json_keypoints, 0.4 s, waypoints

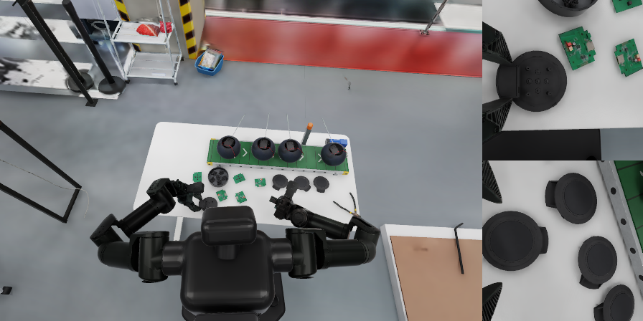R 339 -284 34, 40 -22 -89, -48 -88 0, 95. L 351 160 19, -1 -42 -91, -100 2 1, 43. Camera -147 -27 1395, 48 -2 -88, -2 -100 1
{"right": {"points": [291.4, -257.2, 140.5, 366.7, -233.4, 33.6, 312.1, -334.0, 34.0]}, "left": {"points": [352.6, 210.1, 128.1, 319.3, 160.5, 19.4, 382.4, 159.5, 18.8]}}

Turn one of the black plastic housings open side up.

{"right": {"points": [290.9, -257.0, 141.0, 366.5, -231.9, 34.2, 311.8, -333.7, 34.0]}, "left": {"points": [352.8, 212.6, 127.7, 326.2, 162.8, 18.7, 378.2, 162.2, 18.7]}}
